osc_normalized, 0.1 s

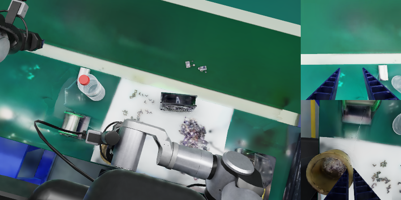R 174 115 66, -3 32 -95, 100 9 0, 11. L 424 453 164, 44 0 -90, -1 -100 0, 50. Camera 185 -6 1056, 16 4 -99, 27 -96 0

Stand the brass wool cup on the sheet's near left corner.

[-0.008, 0.025, -0.032, 0.006, 0.001, 0.004, 1.00, 0.000, 0.000, 0.000, 0.000, 0.000, 0.000, 0.01]
